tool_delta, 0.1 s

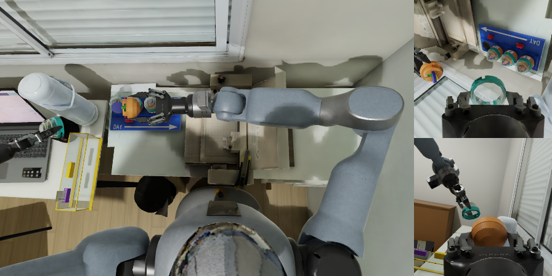R -259 662 247, -100 1 -1, -1 -16 99, 64. L -485 662 186, 56 55 62, -77 62 14, 64. Camera 1002, -4 97 22, 100 5 0

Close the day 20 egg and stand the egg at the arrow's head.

R497497508507503511459 L497472520509500492458
